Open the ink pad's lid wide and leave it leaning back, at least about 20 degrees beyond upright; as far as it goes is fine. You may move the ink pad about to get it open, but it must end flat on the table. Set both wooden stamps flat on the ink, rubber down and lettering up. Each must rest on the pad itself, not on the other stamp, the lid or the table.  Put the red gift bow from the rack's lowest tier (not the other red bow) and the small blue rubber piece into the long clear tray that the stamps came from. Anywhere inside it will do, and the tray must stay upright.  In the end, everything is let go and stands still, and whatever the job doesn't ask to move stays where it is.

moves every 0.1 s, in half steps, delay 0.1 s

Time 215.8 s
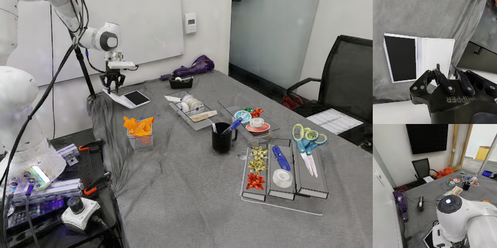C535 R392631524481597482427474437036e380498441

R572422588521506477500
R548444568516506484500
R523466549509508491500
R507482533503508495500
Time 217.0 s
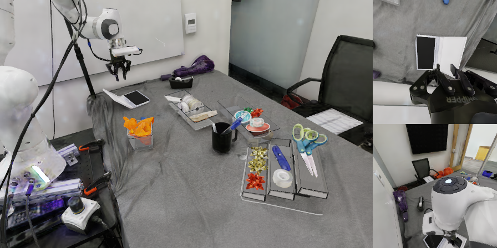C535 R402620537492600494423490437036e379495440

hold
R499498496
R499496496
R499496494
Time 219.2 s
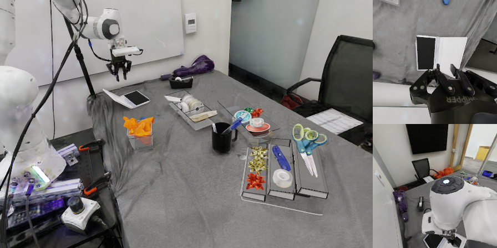C535 R404620536492599493423490437036e381496440

R719510419504508499500e558502481
R781512380506512499500e575504473
R708510405506508501500e556504480
R721510378508510501500e561504475
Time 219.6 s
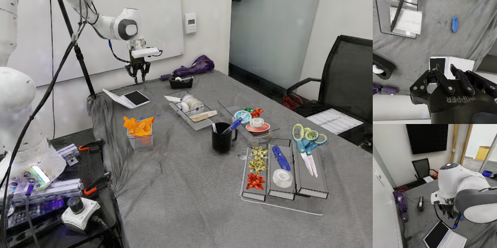C535 R436620523494600493419491442036e388496437

R730510349510510499500e562506469
R671510386510506499500e545506477
R698510345512508496500e556508469
R703508314511510492500e557508463
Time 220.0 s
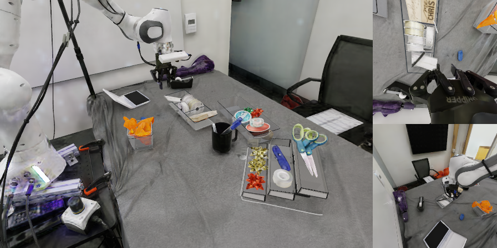C535 R470620499494600495415492447036e397496431

R651510362509506493500e543508475
R654506338509508491500e546508469
R638504338508506489500e542510470
R626504342508506489500e536510472
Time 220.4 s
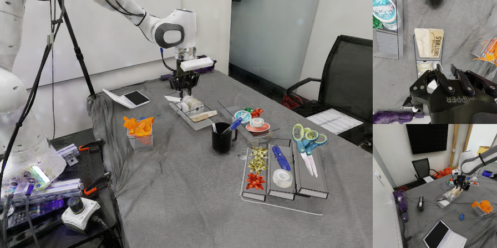C535 R495619470495600497412494452036e405496425

R597506378506504489500e529510479
R560508439505500491500e519510493
R529512492505496493500
R515514522505496493500
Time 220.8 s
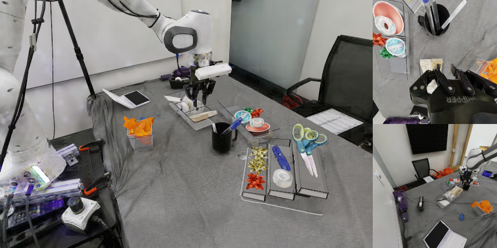C535 R508618449497600498410496456036e409496420

R514514526505496493500
R515512522505496493500
R517512520505496493500
R514510514503498493500
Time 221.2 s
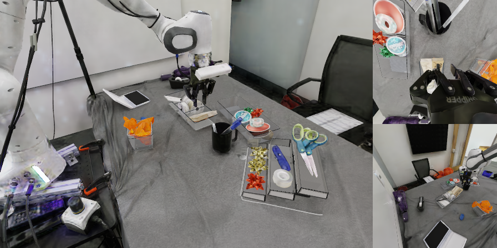C535 R508618450498600499411498455036e409496420

R509508509
R507504503
hold
R502496498
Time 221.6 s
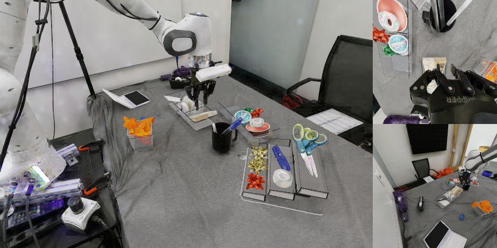C535 R509620452500600500411500454036e409497421

R502496498
hold
hold
hold
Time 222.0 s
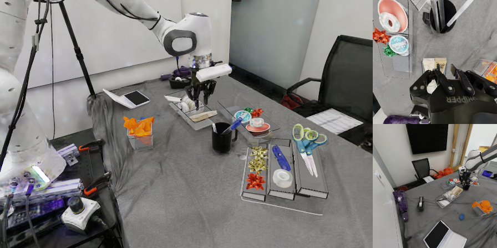C535 R510620452501600500411500454036e409497421

R510522486500500502538
R520546473500498502538
R527558464500498502535
R529580465500500500526
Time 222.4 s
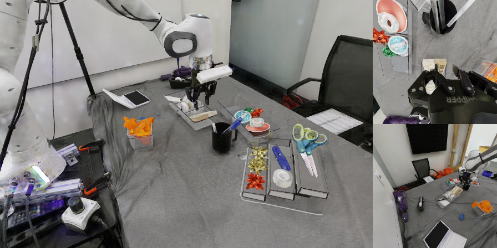C535 R510622450500600500411500454052e410498422

R527592476500500500517
R517574491502500500508
R510578502
R509580509
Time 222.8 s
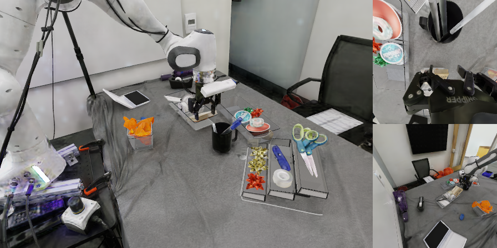C535 R513633445500600499411500454074e415504424

R507578509
R505574509
R502550514
R499524520
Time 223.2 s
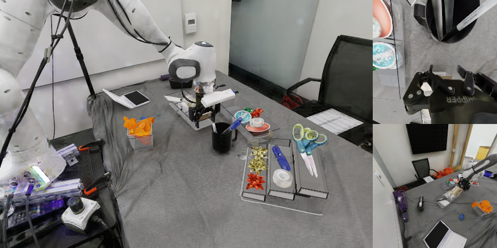C535 R513644446500600499411500454074e419509426

R496498527
R494480531
R489470532
R482464531
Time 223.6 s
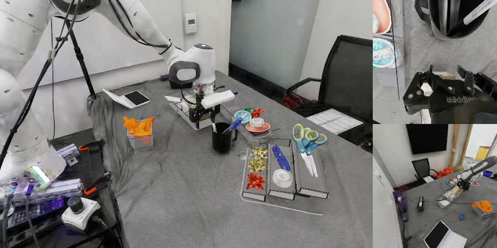C535 R513645448501600499412501453074e419510427

R476460530
R472460530
R469470521499504506500
R469480511497504507500
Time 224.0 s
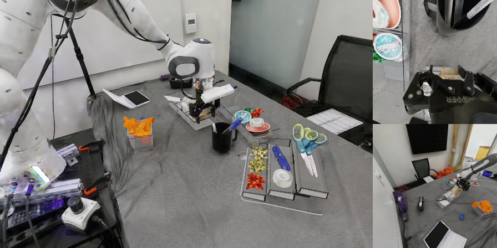C535 R514640453503600501412503452074e417509427

R469488498497504508500
R473492492497504508500
R473492492497504508500
R473492492497504507500
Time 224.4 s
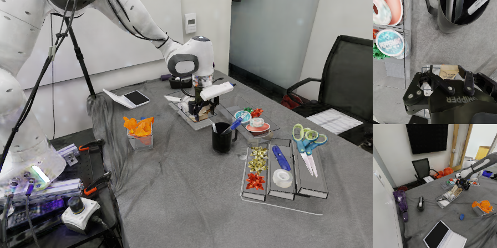C535 R513639454503600501412503452074e417508427

R477492493497504507500
R483492496
R490494499
R496498503
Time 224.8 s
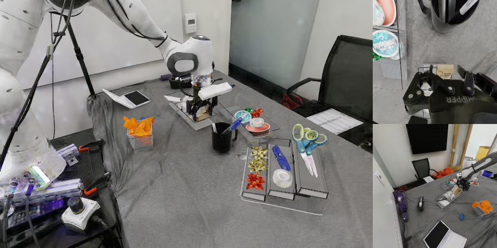C535 R511638453500600500411500454074e416507427

hold
R501502504
R502504502
R502502502
